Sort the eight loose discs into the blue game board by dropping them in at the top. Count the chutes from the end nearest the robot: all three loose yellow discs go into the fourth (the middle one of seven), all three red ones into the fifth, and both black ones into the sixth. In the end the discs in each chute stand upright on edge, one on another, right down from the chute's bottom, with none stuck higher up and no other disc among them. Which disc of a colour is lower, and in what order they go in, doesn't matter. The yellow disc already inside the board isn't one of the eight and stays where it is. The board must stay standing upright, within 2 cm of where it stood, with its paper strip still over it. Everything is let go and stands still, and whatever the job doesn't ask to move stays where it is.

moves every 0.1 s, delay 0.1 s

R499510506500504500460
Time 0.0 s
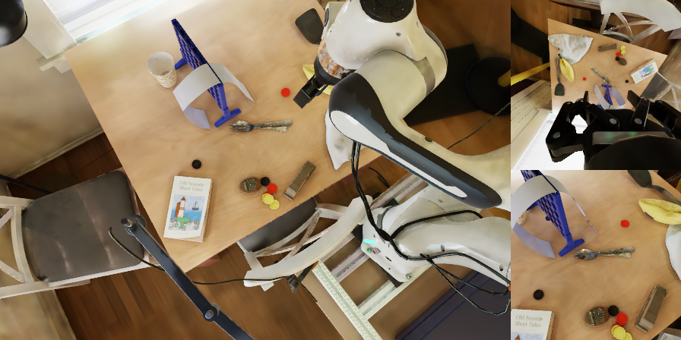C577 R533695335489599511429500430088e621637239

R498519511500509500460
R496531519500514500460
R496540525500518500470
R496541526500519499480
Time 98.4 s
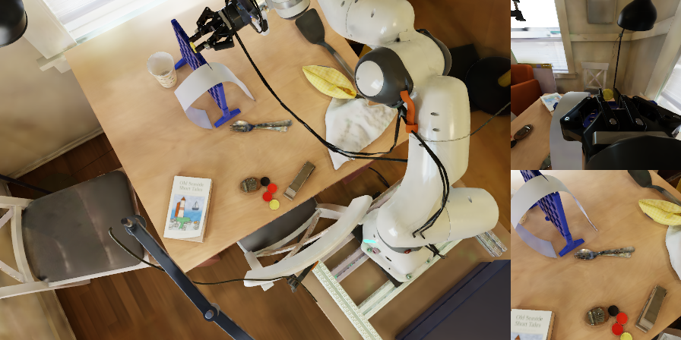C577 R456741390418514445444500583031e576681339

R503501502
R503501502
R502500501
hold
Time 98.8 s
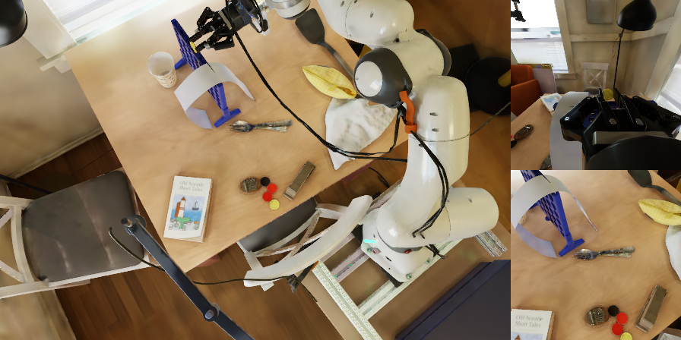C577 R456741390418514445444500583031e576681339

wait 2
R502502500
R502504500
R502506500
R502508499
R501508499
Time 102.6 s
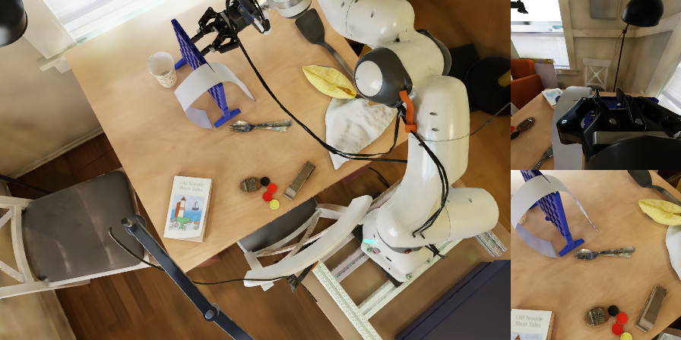C577 R458742389420519442441496580045e576680339

R543472448519487495500
R543484447517488495500
R544496444516488496500
R543504443516489496500
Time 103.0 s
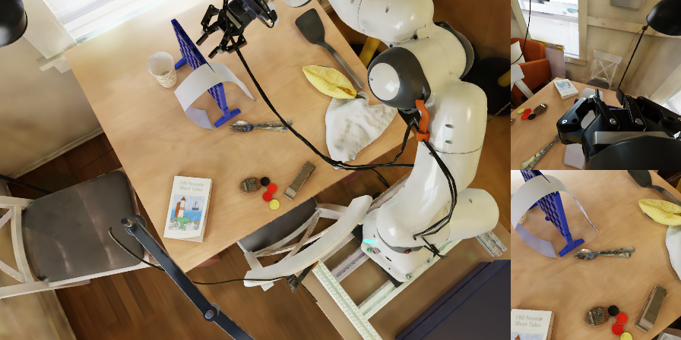C577 R465733380429533438431485571045e579666332

R541508445515489496500
R540512446516490496500
R539514447517490496500
R538515449517491496500
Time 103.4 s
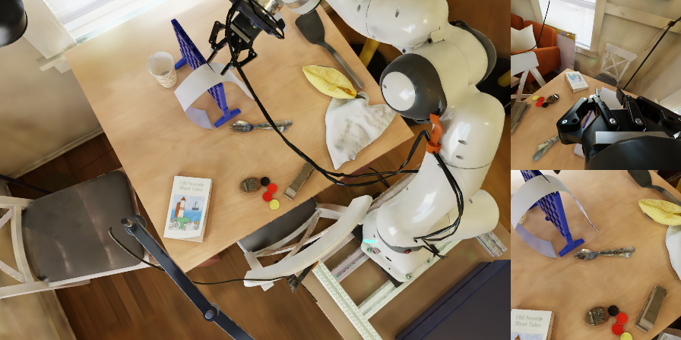C577 R473734367438544435423479560045e581655323

R538517448517490496500
R537519447518490496500
R534520448517490496500
R533522448517489496500
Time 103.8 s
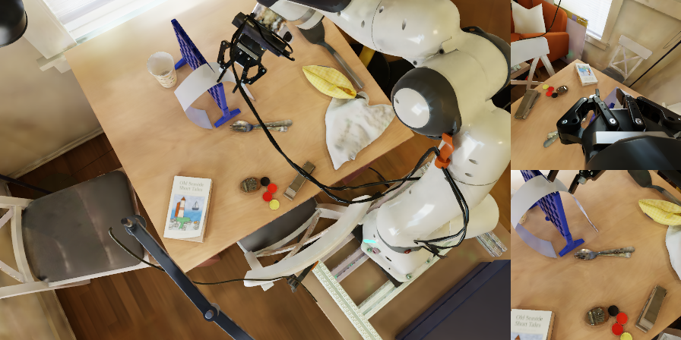C577 R480739356446556437417474549045e582646314

R534524448518489496500
R533524450517489497500
R534526450517489497500
R535527451518489496500
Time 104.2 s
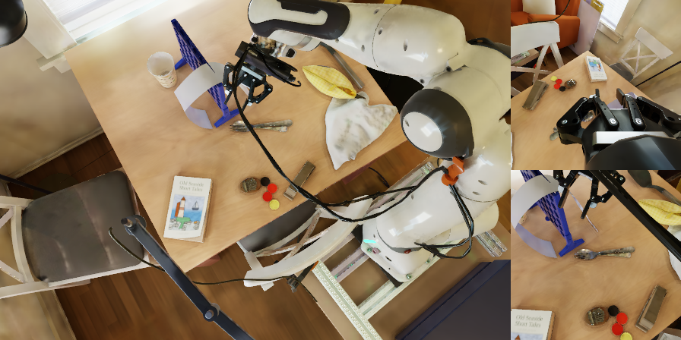C577 R485745344454566441411471536045e582640304

R535527453518489496500
R536528453518489496500
R536528454518489496500
R536528456517489496500
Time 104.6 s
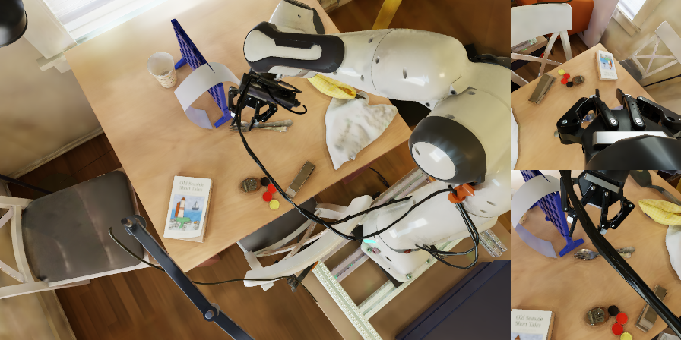C577 R490752332462576447407470522045e582635293

R537530457517489496500
R537532458518488496500
R537532460517489495500
R537533460518488495500
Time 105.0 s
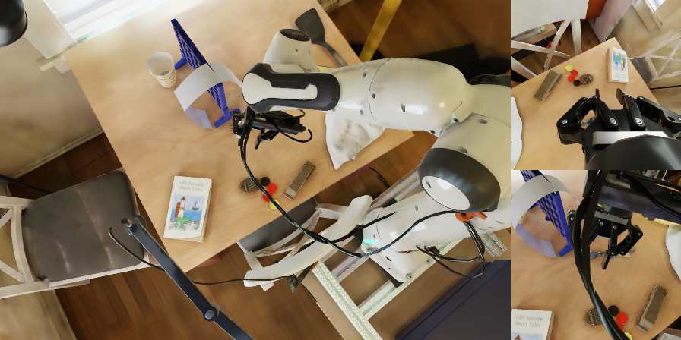C577 R494760321470584456405471509045e582633284

R538533461518488495500
R537533464518488495500
R538534465518488495500
R538535467518488495500
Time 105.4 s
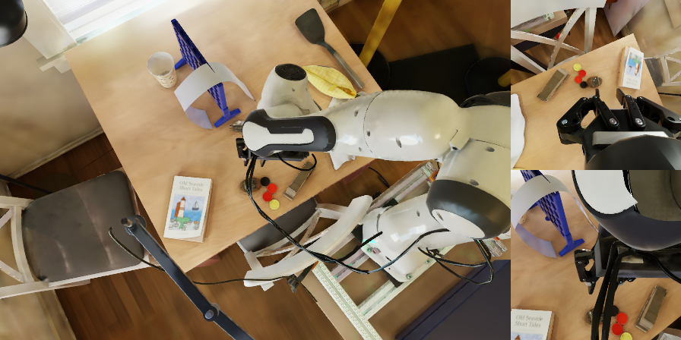C577 R498769310477591466404474495045e582631276

R538535469517488495500
R538536471517488495500
R538538472517489495500
R536537474517490494500
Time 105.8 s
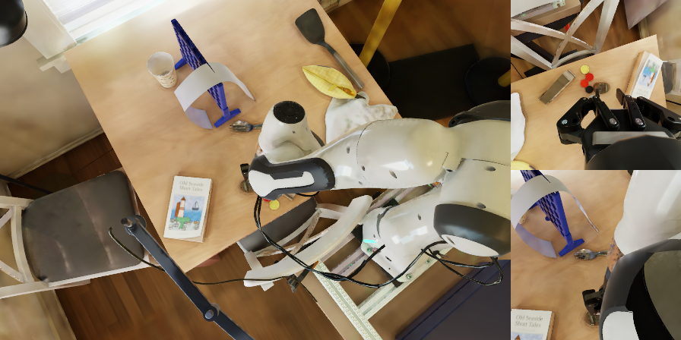C577 R503778300483596479404479480045e581631272

R534541474516490494500
R532542475515490494500
R530542475513491495500
R526535480508494496500e480510531
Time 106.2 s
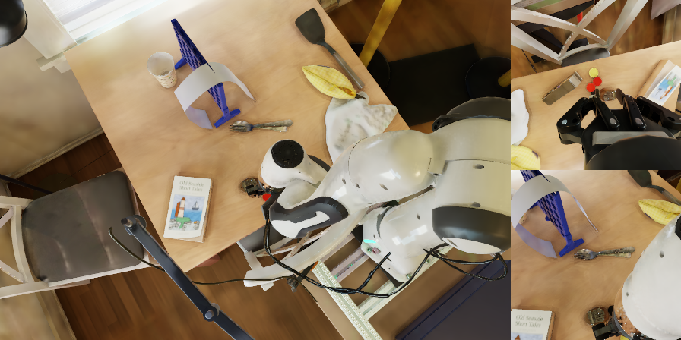C577 R507787293489599495406488467045e578632274

R525535482508494497500e473512526
R524535482507494496500e468514518
R524534483507495496500e465514509
R521531486506495496500e465514503
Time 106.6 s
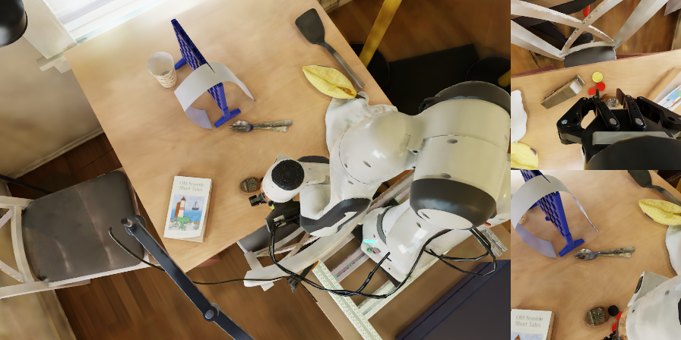C577 R510794290491600502408492461045e573635281

R516526490506496496500e468513499
R512522493504497497500
R508518495503498497500
R508515496503498498500
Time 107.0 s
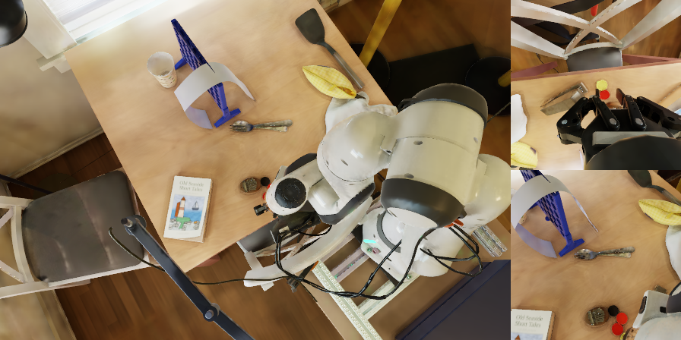C577 R513800287493599508410497457045e565638281

R509514495502498498500
R509512495502498498500
R509509496
R509506496
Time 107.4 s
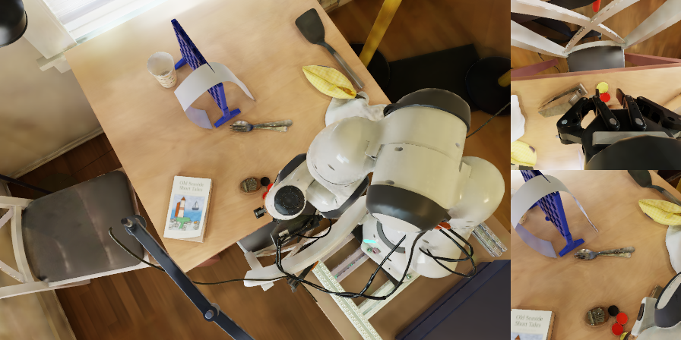C577 R513803286493599511410499456045e560640280

R509504497
R510503498
R510502498
R509502497
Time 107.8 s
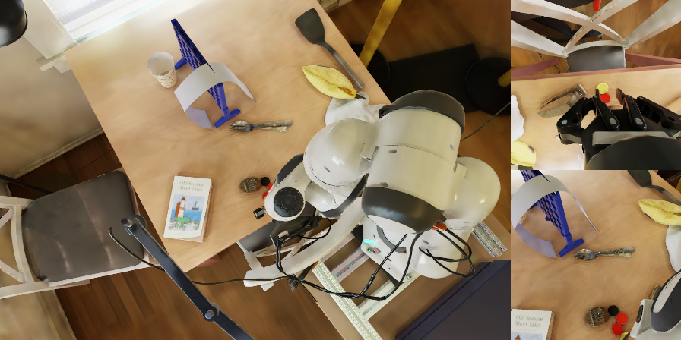C577 R513804286494599512410499455045e559640280

R508501496
R506500496
R505499497
R502499499
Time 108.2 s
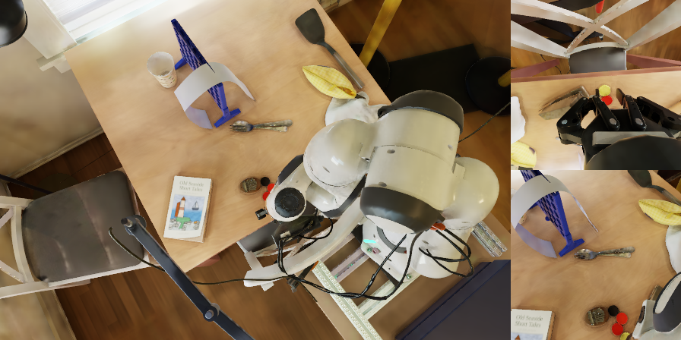C577 R514805286495599511411500455045e559641280

R501498500
R500498500
R499498500
R499498501
R499498501
R499498501
R499498501
R500498501
hold
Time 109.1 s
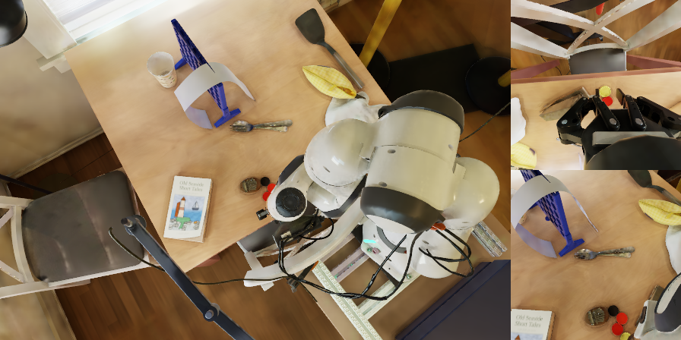C577 R515805285495599511411500455045e559641280

hold
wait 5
R499502502500505500500
R497504504500510500500
R497507503500509500500
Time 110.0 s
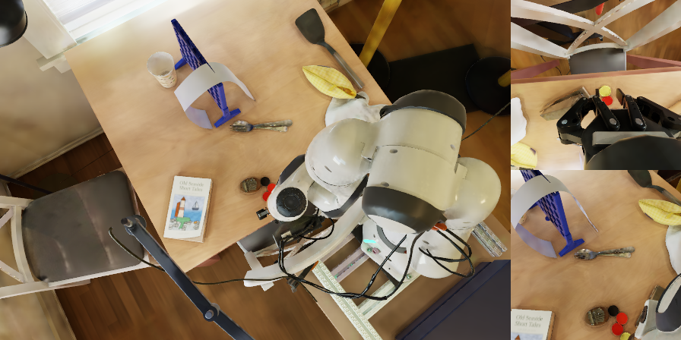C577 R515804286494599511410500457045e559640280

R498510502500507499500
R498513501500504499500
R497513500
R496513499
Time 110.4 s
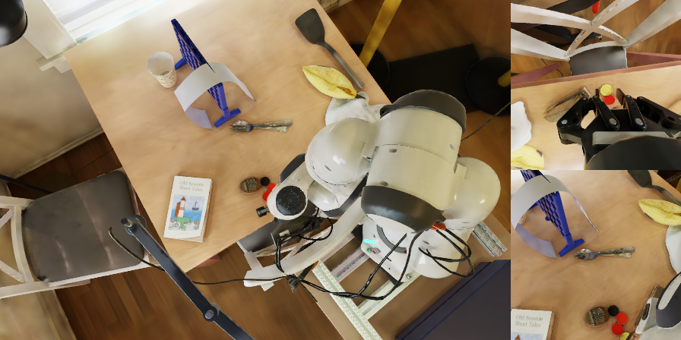C577 R515805287495599511408500462045e559640280

R494511498
R493510498
R493509498
R493508499
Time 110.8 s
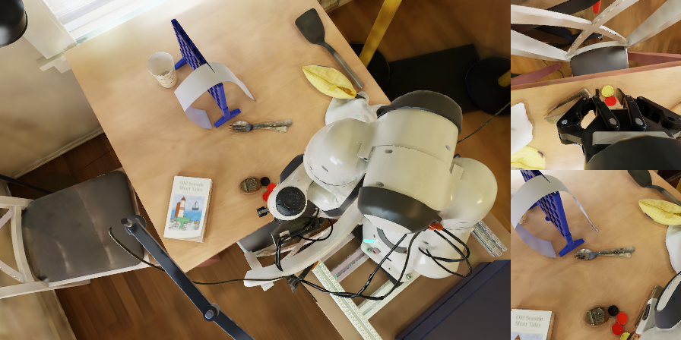C577 R516806287496599511407500462045e558641280

R494508499
R496506499
R498504499
hold
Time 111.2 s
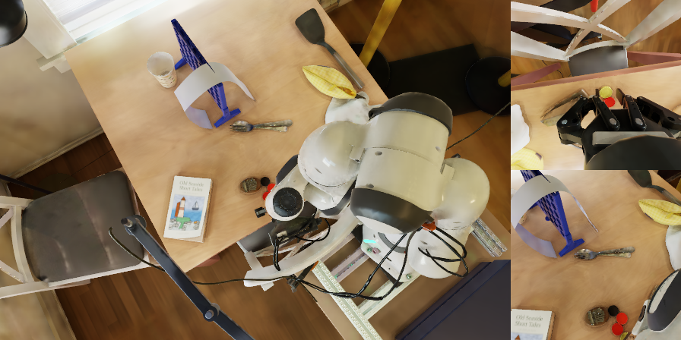C577 R514808286496599511407500463045e555643280

hold
R501498500
R501497500
R501497500
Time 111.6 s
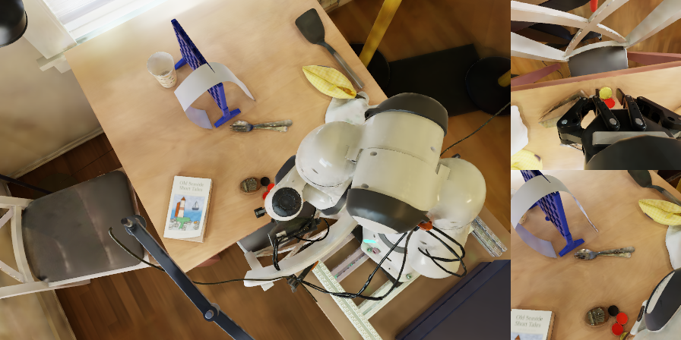C577 R514808286496599511407500463045e554643280

R501497500
R501497500
R501497500
R501497500
R501497500
R501498500
R502498500
R502499499
R502499500
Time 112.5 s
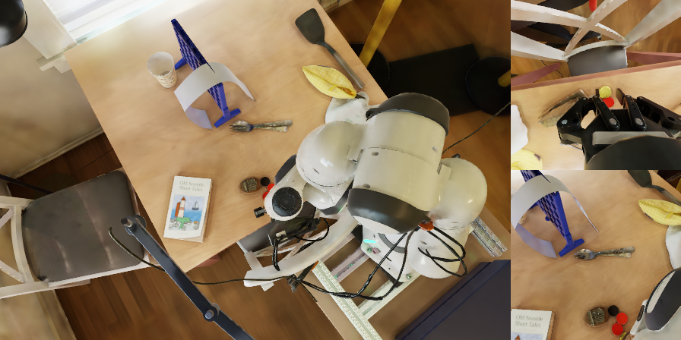C577 R514808286495599511407500463045e554643280

R502500500
hold
hold
hold
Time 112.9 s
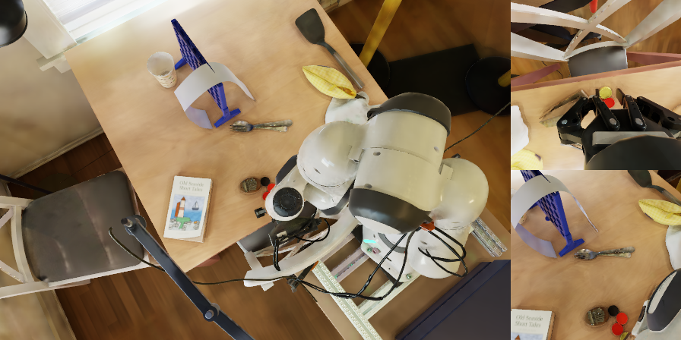C577 R514808286496599511407500463045e555643280

hold
R501502501
R501504501
R502505500
R501506499
R500507498
R499508498
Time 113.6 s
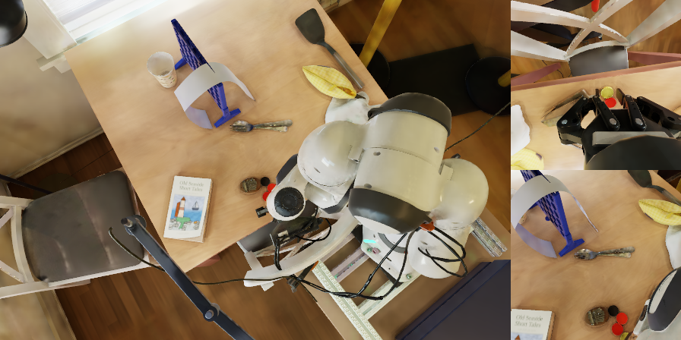C577 R515808287496599511407500463045e555643280

R498509498
R497510498
R496511498
R495512498
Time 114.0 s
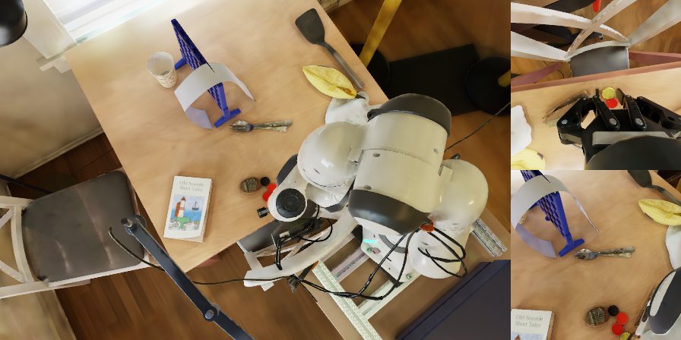C577 R516808286496599512407501463045e555643279

R495512498
R494512499
R494512499
R494512499
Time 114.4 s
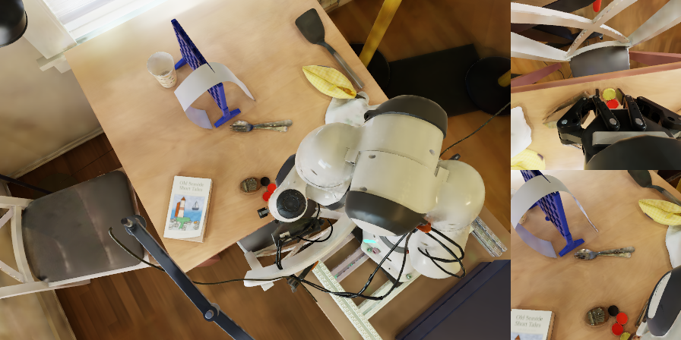C577 R516809286496599512407501463045e553644279

R494513498
R494513498
R494513498
R494513498
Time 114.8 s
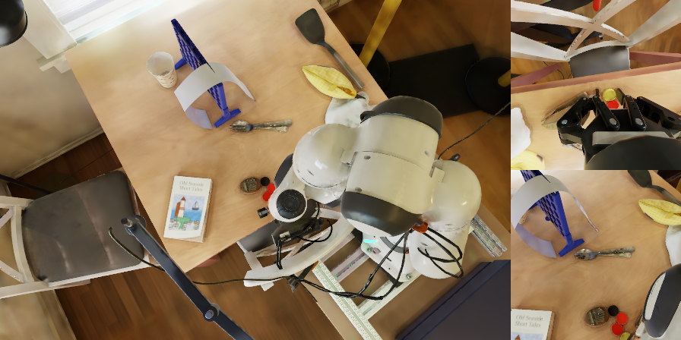C577 R516810286496599512407500463045e552644279

R494512498
R494513498
R500500500500500500500
hold
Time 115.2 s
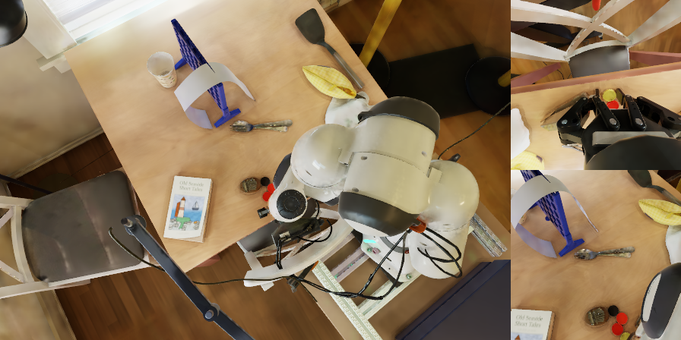C577 R516810287495599512407500463045e551645279

hold
hold
R497500497
R495502495
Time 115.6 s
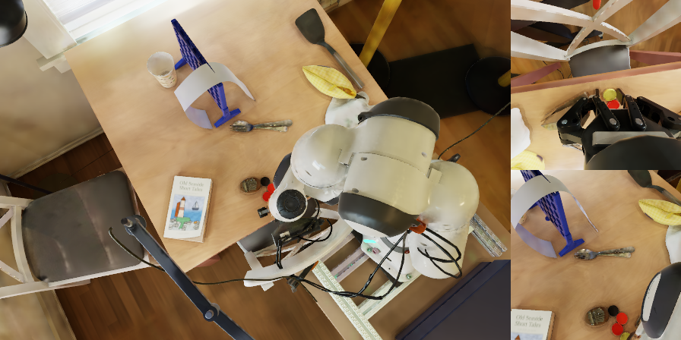C577 R516810287495599513407500463045e551645279

R495503495
R497505496
R497507498
R498508500500500500460
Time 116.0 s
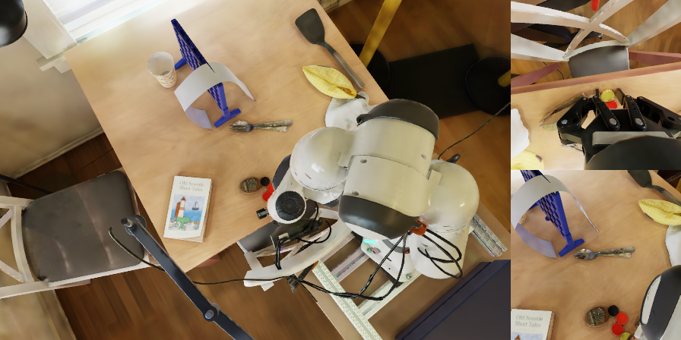C577 R515810286495599512407500463045e551645278

R498510500500500500460
R498510501500500500460
R498509500500500499470e486510501
R497509500500500499470
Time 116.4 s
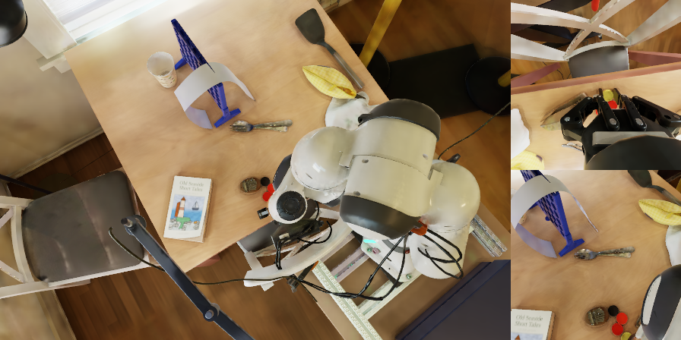C577 R516810286495599512407500463031e552645278

R496509501500500499470
R496509501
R497509501
R497509501
R497509501
R497509501
R497509501
R497507501
R497507501
R500500500500500500490
hold
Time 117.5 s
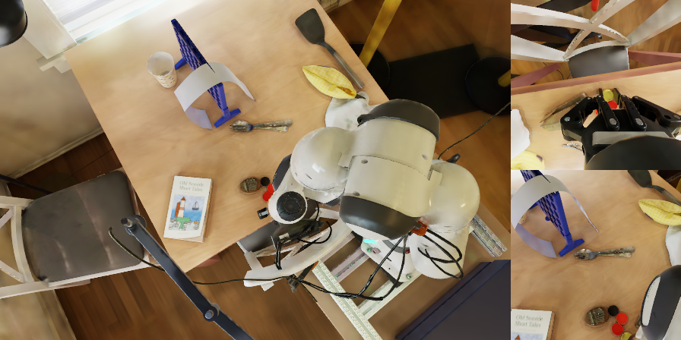C577 R516810286495599513407500463031e551645278

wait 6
R500487500
R500474500
R497456509494504502490
R497440518488508504490
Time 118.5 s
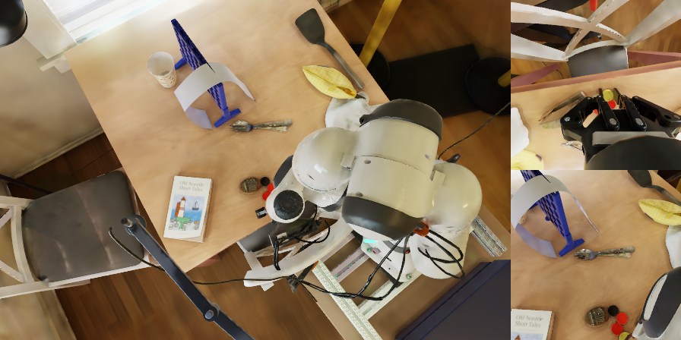C577 R514808286495599512407500464031e554643278

R496431533483511506490e592458490
R496425547480514507490e591462476
R502435545482512505490e577468472
R500430551478514507490e573472468
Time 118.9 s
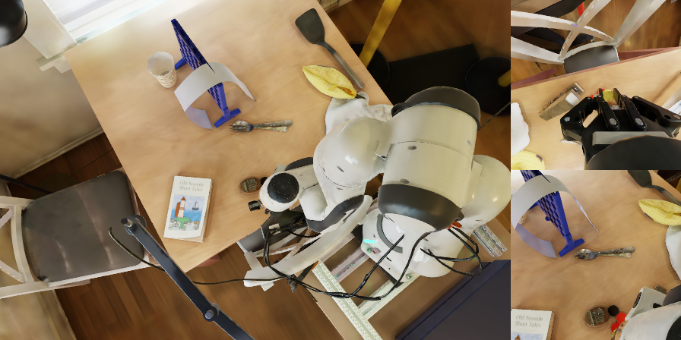C577 R508799289493600504405494470031e565637280

R504439541479511507490e563477468
R499433542474513509490e559480471
R492427544469515512490e553484477
R488436533473511512490e542488480
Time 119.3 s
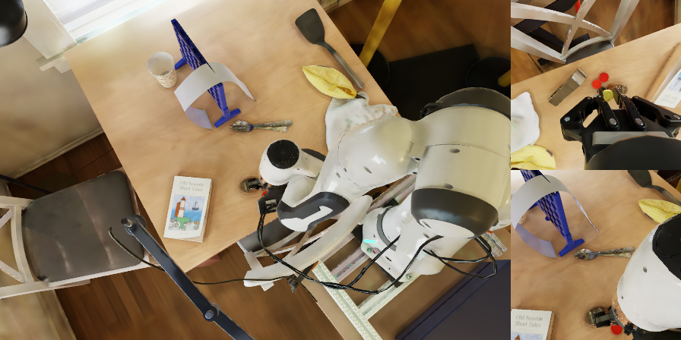C577 R509790301493600496402492481031e575633277

R477433537473512514490e532492489
R472435541475512513490
R472441544477512510490
R471447545476512509490
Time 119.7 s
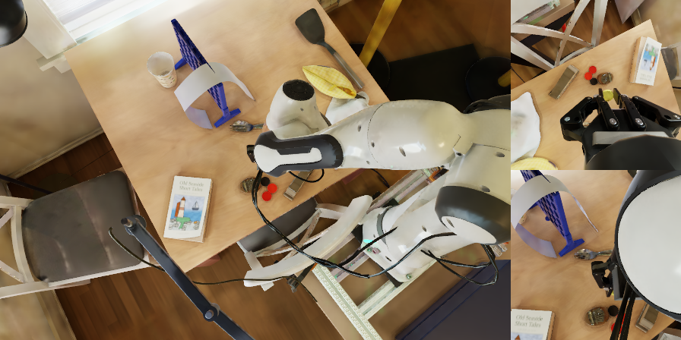C577 R505772313479594473402478499031e584631275

R471450547476513508490
R469454549475513508490
R468457551475513508490
R466460553474514507490
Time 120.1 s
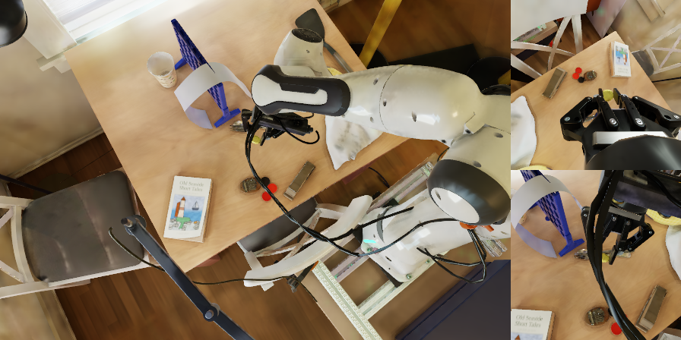C577 R498757327467584458406471518031e585632281

R464461555474514507490
R466465551476513506490
R467469548478512505490
R470472542480510504490
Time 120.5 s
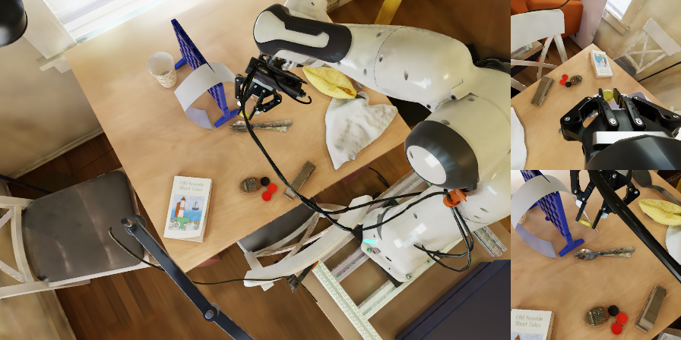C577 R491746342454571447412470537031e581636293

R471473540480510504490
R472472540481510504490
R473473541481510504490
R473474543481509505490
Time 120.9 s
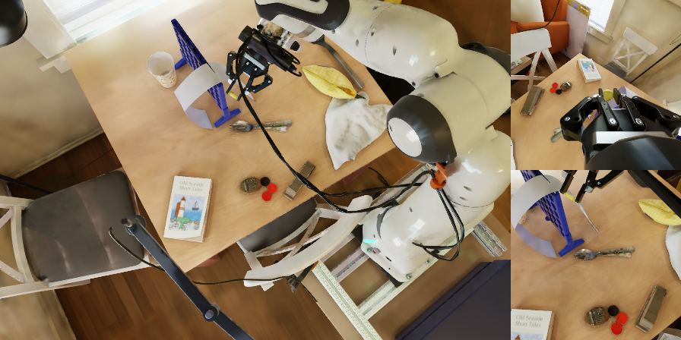C577 R483739353445560442418473550031e577641304

R472475544481509505490
R472477544481509505490
R471480545481509505490
R470483545481509505490
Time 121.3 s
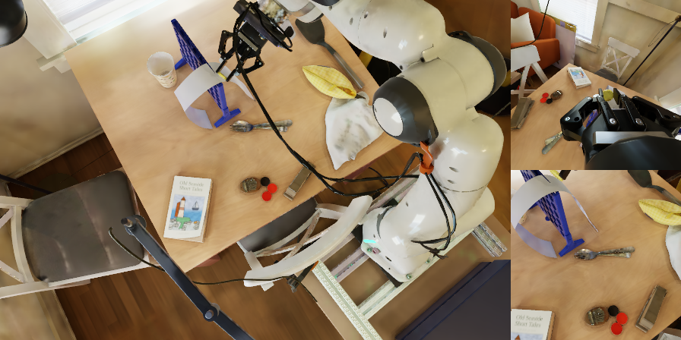C577 R476734365436548440425478562031e575648313

R470484544481509505490
R468491544481509506490
R467496543481508506490
R469499540481508506490
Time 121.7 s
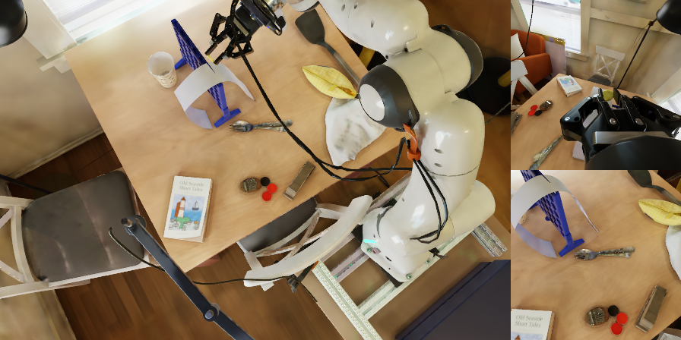C577 R469733376428536441433485573031e572658322

R476497531485505505490
R481500525487504505490
R485499520488504505490
R486499517489504505490
